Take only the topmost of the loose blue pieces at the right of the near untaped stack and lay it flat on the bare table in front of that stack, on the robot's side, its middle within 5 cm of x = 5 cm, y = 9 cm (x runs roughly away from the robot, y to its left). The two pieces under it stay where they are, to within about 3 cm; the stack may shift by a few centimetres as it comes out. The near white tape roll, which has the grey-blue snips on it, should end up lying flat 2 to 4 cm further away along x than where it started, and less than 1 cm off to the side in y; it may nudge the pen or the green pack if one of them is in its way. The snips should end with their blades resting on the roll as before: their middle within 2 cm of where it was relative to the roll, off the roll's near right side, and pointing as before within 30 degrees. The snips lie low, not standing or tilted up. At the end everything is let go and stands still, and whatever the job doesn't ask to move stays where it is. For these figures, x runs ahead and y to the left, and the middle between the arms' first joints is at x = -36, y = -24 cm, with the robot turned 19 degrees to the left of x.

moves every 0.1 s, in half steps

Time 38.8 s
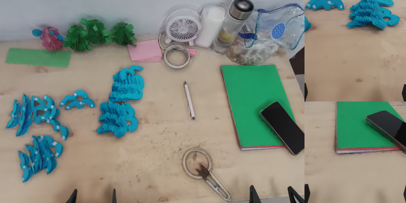C568 R581652253502535594600499499099e591650133 L463656249499539592600500501099e455651130

L515498525486496500493
R501504499 L532494550473490499492
R501504499 L536478552489494497495
L556486551487496493492
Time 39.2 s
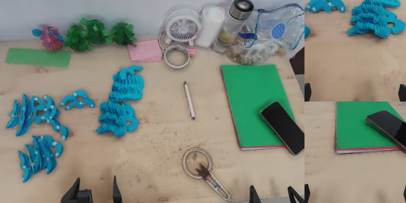C568 R581652253502535594600499499099e591650133 L465654257493550586600503507090e458651142

L550514543469490498492
L546500544483494495500e524496573
L558482556487498493492e520488583
L546506547469494498492
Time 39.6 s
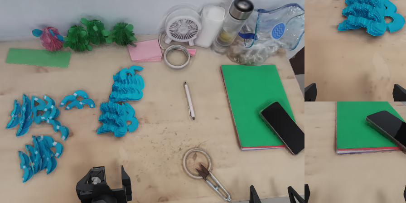C568 R581652253502535594600499499099e591650133 L470654264487565575599504513077e462650156

L530504543480494500500
L552488553484496496492
L557508544470492496492e529468591
L553506543480496495500e514472575
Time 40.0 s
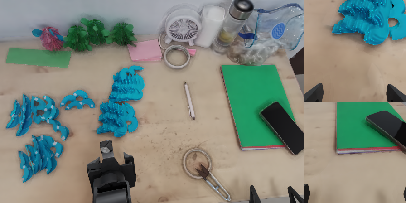C568 R581652253502535594600499499099e591650133 L474653273482576563598506520066e466645172

L553488551483500500492
L547506546469492498492
L549506542479496499500
L557492550483498497492
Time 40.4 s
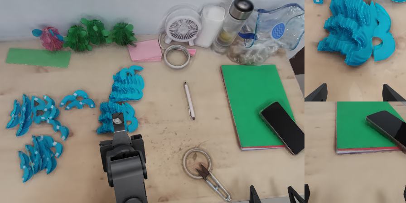C568 R581652253502535594600499499099e591650133 L479650282480584551597509523056e469637187

L549512539473494499492e524446576
L549512539474496498500e517446572
L545508537484502499496
L536526526487500499500
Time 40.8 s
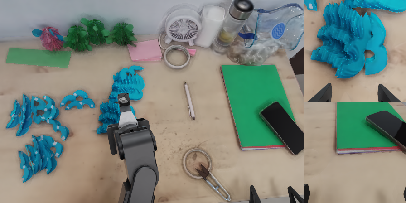C568 R581652253502535594600499499099e591650133 L481649289477588541596513527048e470629198

L539538518484500496500
L538530515487500496500
L530512512493500496500
L528514505496502496500e500482517
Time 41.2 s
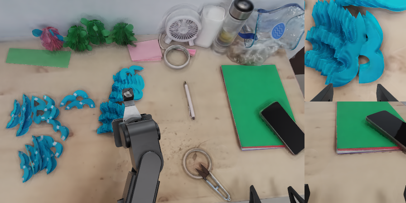C568 R581652253502535594600499499099e591650133 L484655293477591534595513527045e473624203

L528520502497502494500e499486513
L509516506499504504500
L497514509
L500516508
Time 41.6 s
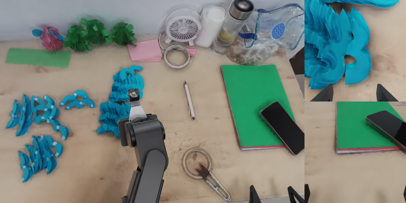C568 R581652253502535594600499499099e591650133 L487657294478591535596513525045e473622205

L500516506
L503512500
L504508499e494490509
L506504500e496490507
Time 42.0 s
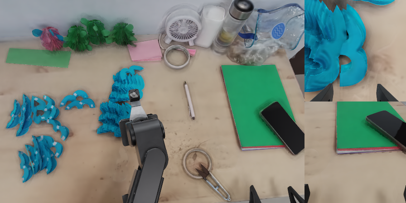C568 R581652253502535594600499499099e591650133 L488659294481592534596511526045e473621205

L492500503
L483502503
L484502502
L484502502
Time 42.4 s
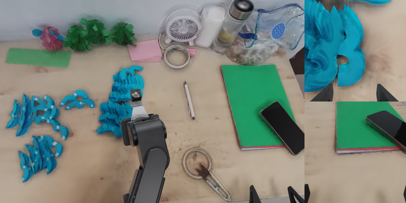C568 R581652253502535594600499499099e591650133 L488659294480592534596512525045e473621206

L487500502
L494500500
hold
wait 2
L500506503
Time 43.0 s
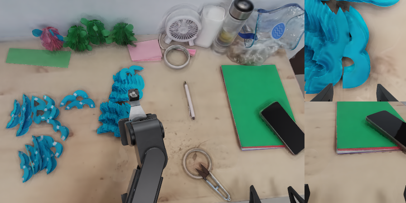C568 R581652253502535594600499499099e591650133 L487659295479592534596512526045e472621206

L500510506
L500514506
L503512503
L504514501
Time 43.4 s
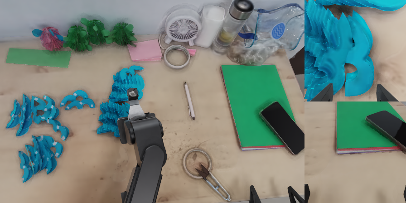C568 R581652253502535594600499499099e591650133 L485661296477591535596515526045e472620207

L506516503e495486511
L507518501496498496500e495484514
L494508503
L494510503
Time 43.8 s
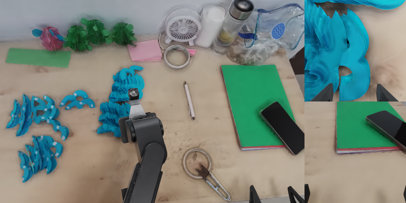C568 R581652253502535594600499499099e591650133 L486663297478592533596513526045e471618209

L497514503
L499512501
L501510501
L504510504
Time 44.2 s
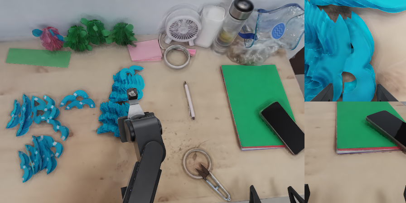C568 R581652253502535594600499499099e591650133 L485664298476591534595515526045e471617209

L507510501
L510510498
L511512497e494494506
L513512496497500494500e493494504
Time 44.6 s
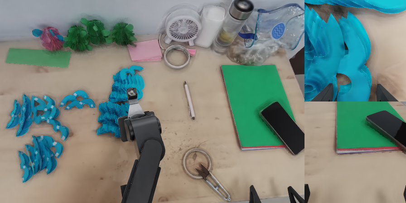C568 R581652253502535594600499499099e591650133 L486665298479592533596513527045e471615210

L500510497
L499512496
L500500500500500500500
hold
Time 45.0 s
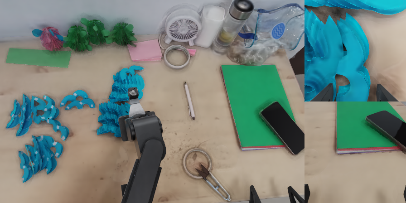C568 R581652253502535594600499499099e591650133 L486665299478591534596513526045e471615211

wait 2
L500502500
L500504500
L500504500500500500495
L500502500500500500495
L501502499499500499495
L501502499499500499495
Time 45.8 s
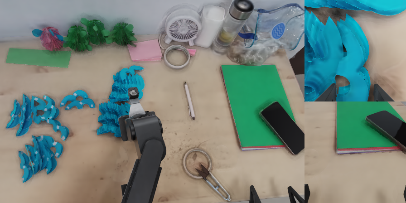C568 R581652253502535594600499499099e591650133 L486665299478591534596514526038e471615211

L501502499500500500495
L500502500500500500495
L501502499499500499495
L501502499499500499495
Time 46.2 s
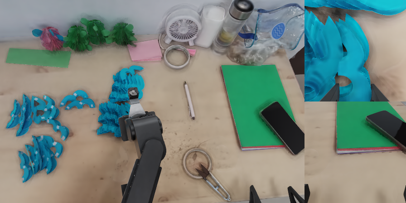C568 R581652253502535594600499499099e591650133 L486665299478591534596513526032e471615211

L500502500500500500495
L500502500500500500495
L501502499500500500495
L501498499500500500508
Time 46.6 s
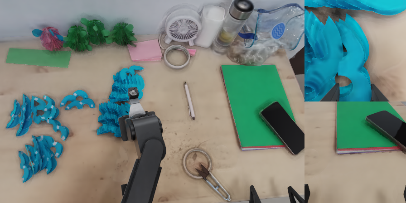C568 R581652253502535594600499499099e591650133 L486665299478591534596513526032e471615211

L503492500
L511490500
L520486502
L532480498
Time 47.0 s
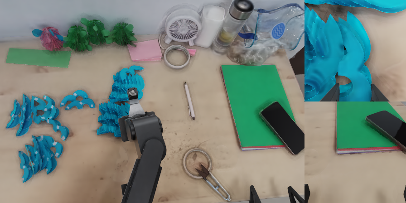C568 R581652253502535594600499499099e591650133 L486665298477592532595514527032e471614211

L544470495
L549454486e501504496
L553442479507504498500e494510492
L539458488507508498500
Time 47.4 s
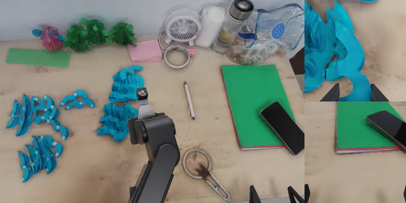C568 R581652253502535594600499499099e591650133 L493658295478592531595513527032e471614211

L506482497507504501500
L492496500
hold
L504500499
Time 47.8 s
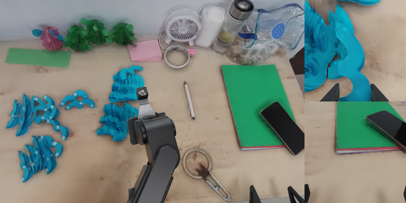C568 R581652253502535594600499499099e591650133 L493657295478592533595513527032e470615211

L504500499
L504500499
L504498499
L503496500
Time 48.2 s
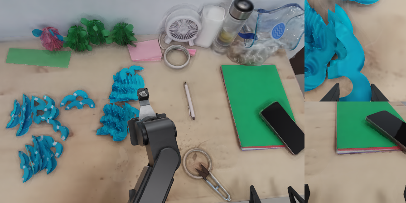C568 R581652253502535594600499499099e591650133 L493657294478592534596513526032e470616210

hold
hold
hold
L488498472
L476496444
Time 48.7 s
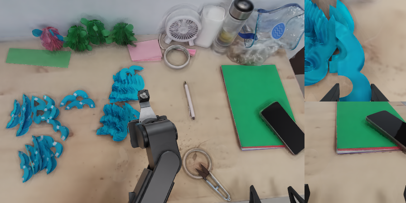C568 R581652253502535594600499499099e591650133 L493656291478592533596514526032e469618208

L465498433
L474494461
L482484466
L485480452
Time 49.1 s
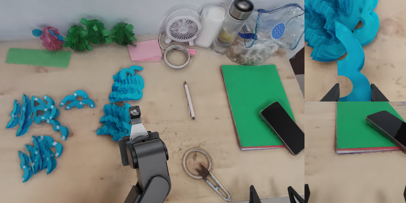C568 R581652253502535594600499499099e591650133 L488656280478592533596514526032e459624202

L472488437e376444519
L472500457e389430535
L450476468506504517500e400414540
L474472455
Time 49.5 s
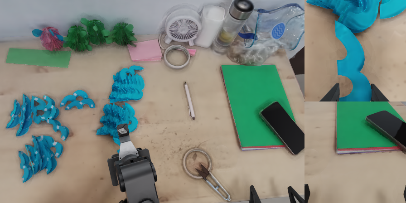C568 R581652253502535594600499499099e591650133 L482658270478592531595513530032e443616204

L479480444504508504500
L491490463500506500500
L491500475
L493504479e479484499
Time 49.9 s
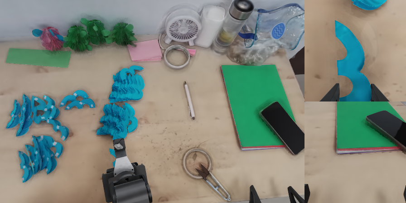C568 R581652253502535594600499499099e591650133 L479657262477592533595514526032e435611204

L485512472e474484498
L481508482
L494502500
L501512504
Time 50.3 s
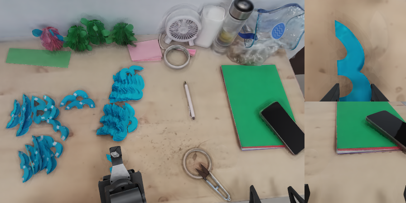C568 R581652253502535594600499499099e591650133 L477660258477591534596514526032e432610203

L501518501e503498503
L501522499e503496506
L500514503
L499510507
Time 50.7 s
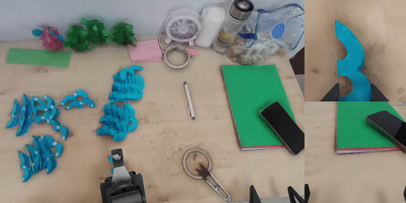C568 R581652253502535594600499499099e591650133 L478663257478591534596513525032e432611203

L497514506
L500518503
L501514501497496497517
L504508501497496497517e506496506
